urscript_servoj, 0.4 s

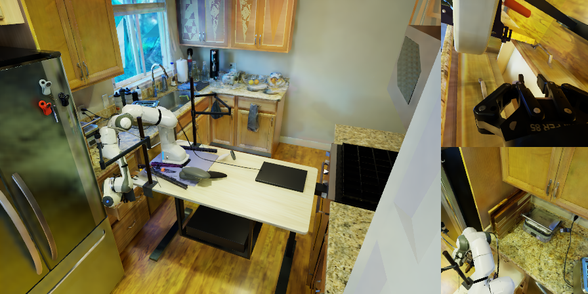R joints 57 67 22 -99 -49 95 79, 174 319 -167, 32 -81 -50, -39 37 -84, 27. Camera -1023 1468 1090, 32 -80 -50, -93 -38 0
servoj([1.0006, 1.1734, 0.3773, -1.7347, -0.8632, 1.6586, 1.3850])
rq_move(172)

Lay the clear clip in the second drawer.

servoj([0.8229, 0.6697, 0.4347, -2.2033, -0.9197, 1.8629, 1.5318])
rq_move(170)
